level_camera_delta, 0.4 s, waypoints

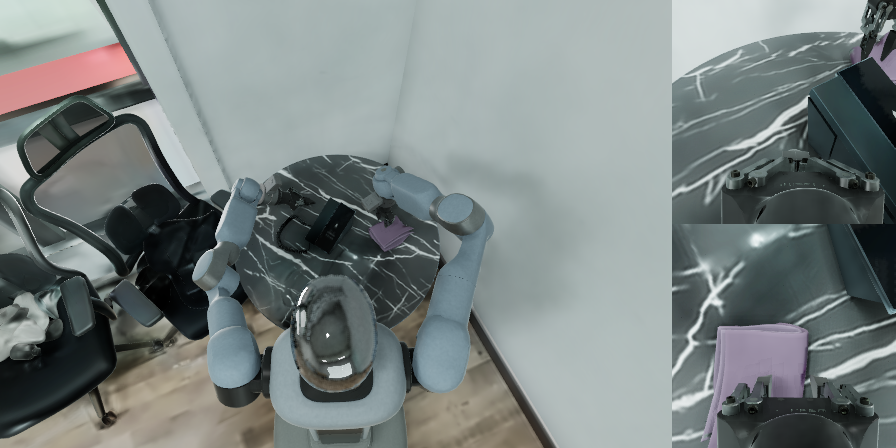R 164 1331 710, 5 100 3, -56 0 83, 42. L -105 1317 794, 73 64 23, 30 -1 -95, 0. Camera 1377, -1 88 47, 100 1 0

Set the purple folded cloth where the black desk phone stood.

R500516500500500500496 L500500500
